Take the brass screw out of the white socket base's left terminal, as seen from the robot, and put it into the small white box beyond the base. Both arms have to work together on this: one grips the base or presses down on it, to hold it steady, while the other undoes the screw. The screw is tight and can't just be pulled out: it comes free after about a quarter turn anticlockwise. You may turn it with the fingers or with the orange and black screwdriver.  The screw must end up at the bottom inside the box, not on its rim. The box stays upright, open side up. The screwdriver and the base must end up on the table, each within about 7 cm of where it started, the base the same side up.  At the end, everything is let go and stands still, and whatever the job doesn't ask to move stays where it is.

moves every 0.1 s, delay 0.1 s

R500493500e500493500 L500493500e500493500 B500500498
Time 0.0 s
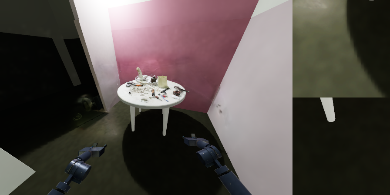C529 R601681377499566576600505498092e609641249 L394693365499565576600500502092e390644236 E500528

R498487500e499486499 L499488499e500486500
R498484499e499483499 L499485499e500482500
R499483499e500483499 L499484499e499482500
R499483500e500483500 L499483499e499482499
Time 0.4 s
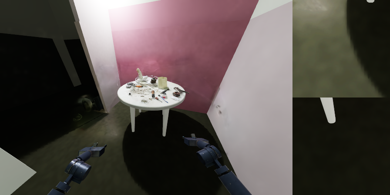C529 R601681377499566576600505498092e609642249 L394693365499565576600500502092e391645236 E500528

R499483500e499483500 L499484499e500482500
R499483500e499483500 L499484499e500482500
R499483500e500483500 L499484499e500482500
R499483499e500483499 L499484499e500483500
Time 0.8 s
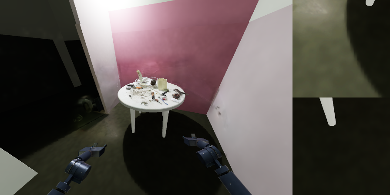C529 R601681377499566576600505497092e609642249 L394692365499565576600500502092e391645236 E500528

R499483499e500483499 L499484499e500482500
R498484500e499482500 L499484499e499482500
R499483500e499482500 L500484499e499482500
R499483500e500483500 L499484499e500483500
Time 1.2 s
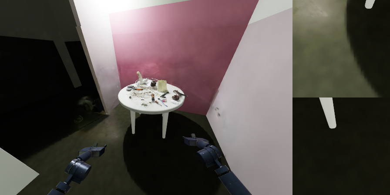C529 R601681377499565576600505497092e609642249 L394692365499565576600500502092e391645236 E500528

R498483500e500483500 L499484499e500483500
R498483500e499483500 L499484499e500482500
R499483500e499483499 L499484499e500482500
R499483500e500483499 L499484499e500482500
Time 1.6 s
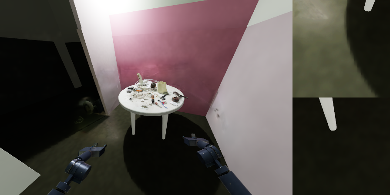C529 R601681377499565576600505497092e609642249 L394692365499565576600500502092e391645236 E500528

R499484499e500483499 L499484499e500482500
R499484499e499483499 L499484499e499482500
R499483500e499483500 L500484499e499483500
R499486500e500486500 L500487500e500486500
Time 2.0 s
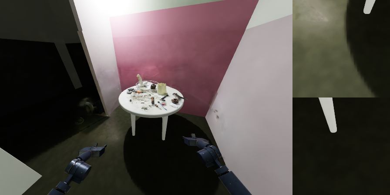C529 R601681377499565576600505497092e609643249 L394692365499565576600500502092e391646236 E500528

R499494500e500493499 L500494500e500493500
Re499496499 Le500496500
Re499496499 Le501496500
Re499496499 Le501496500
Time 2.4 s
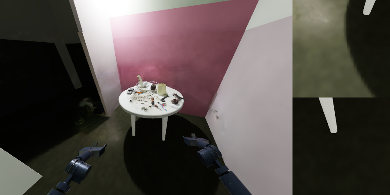C529 R601680376499566575600505497092e609642248 L394692365499565576600500502092e391645236 E500528

Re499496499 Le500496500
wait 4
R490495493501498500495 L503494499
R479491487502496500495 L506489497499500500500
R467487479503493501488e513500483 L510482496497500500494
R457482473503490501489e518500480 L513477495497501500494
R457483471503489500487 L514475494497501500494
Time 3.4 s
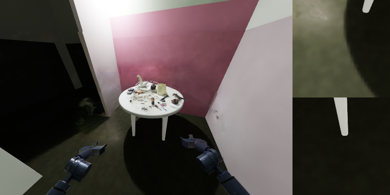C529 R587673369490562578600506508078e611642243 L398685363499568574600500502087e392645238 E500528

R457483473504490501489 L514474494497500500495
R456483472504491501487e510498485 L515474495497500500494
R454482471504490501489e515497490 L514475495497501500495
R456482472504490500487 L514476495497501500494
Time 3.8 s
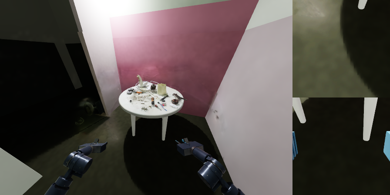C529 R565665355476556579597506525056e613642235 L405673360499572570600500501079e396645243 E500528

R458482473503491501489 L514476495497500500495
R456482472503490501487e505498496 L514475495497500500494
R455481471504490501489e508497499 L514475495497501500495
R456482472504490500487 L514475495497501500494
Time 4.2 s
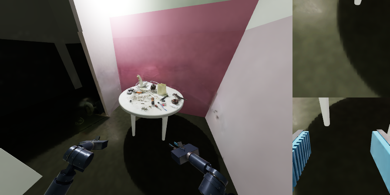C529 R547657345464552578592505538041e614642232 L410663358500575566600500500073e401644250 E500528

R457482473504490501489 L514475495497500500495
R457481472504490501486 L514475495498500500494
R455481472504491501488e495500506 L514475495498501500495
R454481472504491501487e495500510 L514475495497501500494
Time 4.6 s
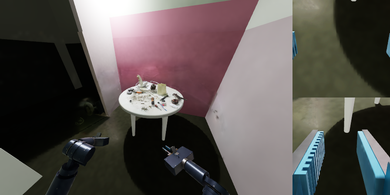C529 R527649332452547574585505552021e611642232 L416653355500577563600500499065e406642258 E500528

R455480472504489500489 L514475495497500499495
R460482475504491501493 L513477496498500499495
R465484478503493501495 L511479496498501500500
R476489485502495501494e496499512 L508485497
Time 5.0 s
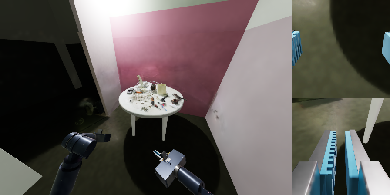C529 R510642322443543570577501563005e608643235 L421643353501580560600500499058e412638267 E500528

R485494491501497501495e502499514 L505490499499500500500
R494497497 L502495499
L501498500
hold
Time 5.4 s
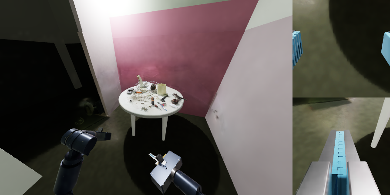C529 R506640319440541569575501566000e607642238 L423641352501581559600500499058e414636271 E500528

hold
B505501499
B510501498
B515502497
B518502496
B520503496
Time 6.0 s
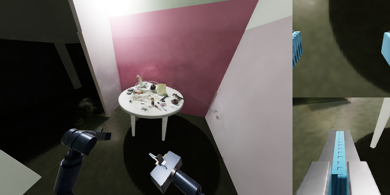C529 R506640319440541569575501566000e606642238 L423641352501580559600500499058e414636270 E500528

B520503496
B520504496
B520504496
B520504496
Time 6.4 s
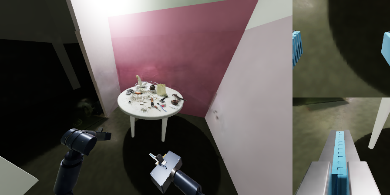C529 R506640319440541569575501566000e607642238 L423641352501580559600500499058e414636270 E500528

B520503496
B520503496
B520503496
B520504496
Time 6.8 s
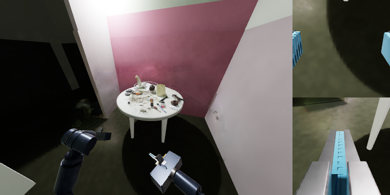C529 R506640319440541569575501566000e606642238 L423641352501580559600500499058e414636270 E500528

B520504496
B521504496
B521504496
B521503496
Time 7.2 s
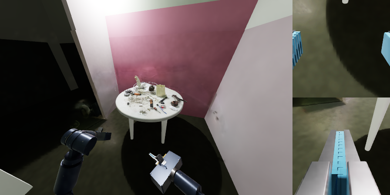C529 R506640319440541569575501566000e607642237 L423641352501580559600500499058e414636270 E500528

B520503495
B520503495
B520504496
B520504496
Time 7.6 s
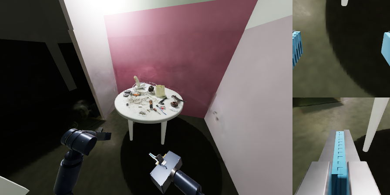C529 R506640319440541569575501566000e607642238 L423641352501580559600500499058e414636270 E500528

B520504496
B520504496
B520504496
B520504496
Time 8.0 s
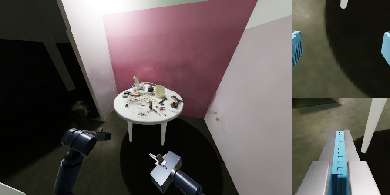C529 R506640319440541569575501566000e607642238 L423641352501580559600500499058e414636270 E500528

B520503496
B520503496
B521503496
B521504496
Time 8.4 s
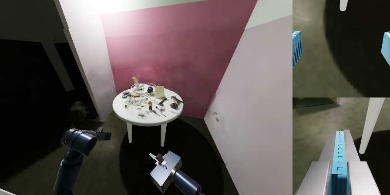C529 R506640319440541569575501566000e606642238 L423641352501580559600500499058e414636270 E500528

B521504495
B520504495
B520504496
B520504496
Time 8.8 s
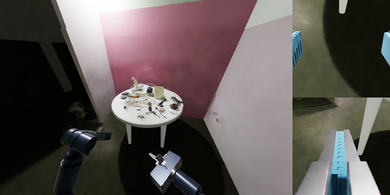C529 R506640319440541569575501566000e607642238 L423641352501580559600500499058e414636270 E500528

B520504496
B520503496
B520503496
B520503496
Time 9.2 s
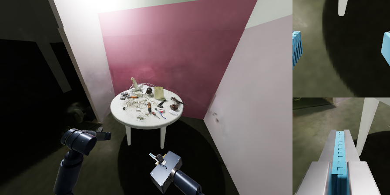C529 R506640319440541569575501566000e606642238 L423641352501580559600500499058e414636270 E500528

B520504496
B520504496
B520504496
B520504496
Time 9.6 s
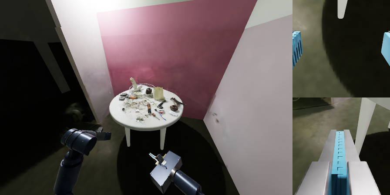C529 R506640319440541569575501566000e607642238 L423641352501580559600500499058e414636270 E500528

B520504496
B520503496
B521503495
B521503495
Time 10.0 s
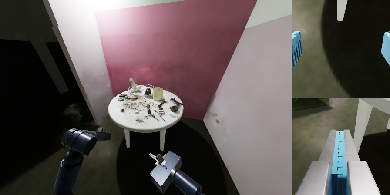C529 R506640319440541569575501566000e607642238 L423641352501580559600500499058e414636270 E500528

B521504496
B520504496
B520504496
B520504496
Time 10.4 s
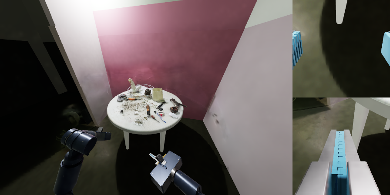C529 R506640319440541569575501566000e607642238 L423641352501580559600500499058e414636270 E500528

B520503496
B520503496
B520503496
B520503496
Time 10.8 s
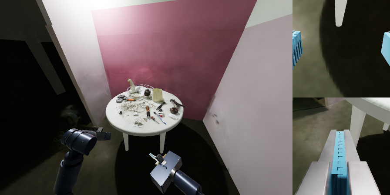C529 R506640319440541569575501566000e607642238 L423641352501580559600500499058e414636270 E500528

B520504496
B520504496
B520504495
B520504495
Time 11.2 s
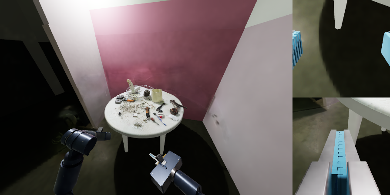C529 R506640319440541569575501566000e607642238 L423641352501580559600500499058e414636270 E500528

B520503496
B520503496
B520503496
B520503496
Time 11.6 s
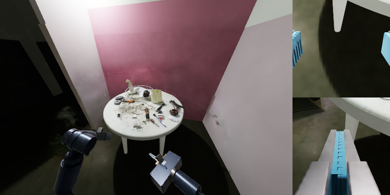C529 R506640319440541569575501566000e607642238 L423641352501580559600500499058e414636270 E500528

B521503496
B521503496
B521503496
B520503496
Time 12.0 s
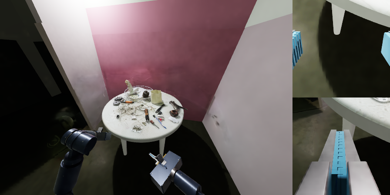C529 R506640319440541569575501566000e607642237 L423641352501580559600500499058e414636270 E500528

B520503496
B520503496
B520503496
B520503495
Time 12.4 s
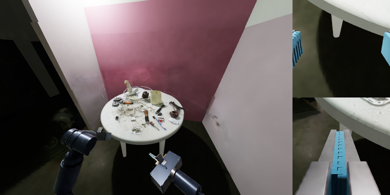C529 R506640319440541569575501566000e607642238 L423641352501580559600500499058e414636270 E500528

B520503495
B520503496
B520503496
B520503496
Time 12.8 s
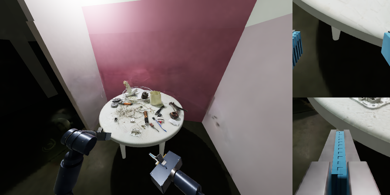C529 R506640319440541569575501566000e607642238 L423641352501580559600500499058e414636270 E500528

B520503496
B520502496
B520502496
B521502496
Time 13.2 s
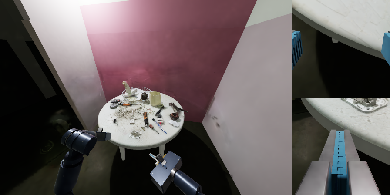C529 R506640319440541569575501566000e607642238 L423641352501580559600500499058e414636270 E500528

B521502496
B521502496
B521502496
B520502495
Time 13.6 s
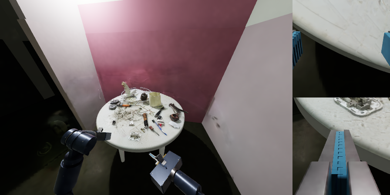C529 R506640319440541569575501566000e607642237 L423641352501580559600500499058e414636270 E500528

B520501496
B520501496
B520501496
B520501496
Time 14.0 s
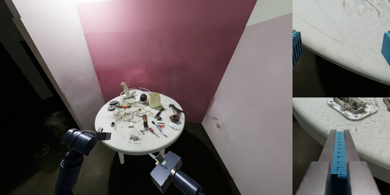C529 R506640319440541569575501566000e607642238 L423641352501580559600500499058e414636270 E500528

B521501496
B521501496
B521500496
B521500496
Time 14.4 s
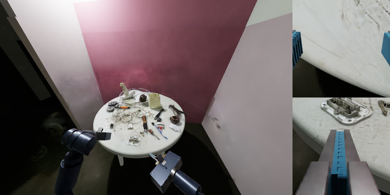C529 R506640319440541569575501566000e607642237 L423641352501580559600500499058e414636270 E500528

B520500496
B520501495
B520501495
B520501496
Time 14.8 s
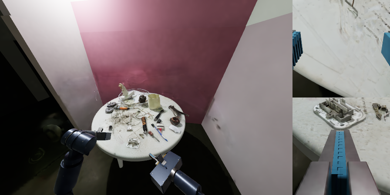C529 R506640319440541569575501566000e607642238 L423641352501580559600500499058e414636270 E500528

B521501496
B521501496
B521500496
B521500496
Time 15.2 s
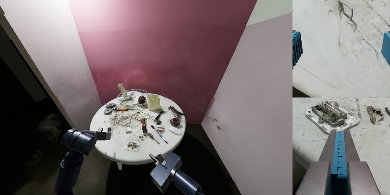C529 R506640319440541569575501566000e607642238 L423641352501580559600500499058e414636270 E500528

B521500496
B520501496
B520501496
B520501496
